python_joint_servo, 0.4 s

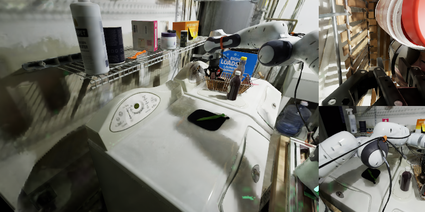R joints -35 61 -3 -45 -3 102 -142, 606 -479 63, -13 -3 -99, -95 -29 13, 27. Camera 287 661 505, 49 -69 -53, -80 -59 3
arm.servo_j([-0.613, 1.073, -0.050, -0.781, -0.054, 1.774, -2.476])
arm.gripper.move(0.027)

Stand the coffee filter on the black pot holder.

arm.servo_j([-0.616, 1.053, -0.049, -0.822, -0.053, 1.801, -2.473])
arm.gripper.move(0.000)
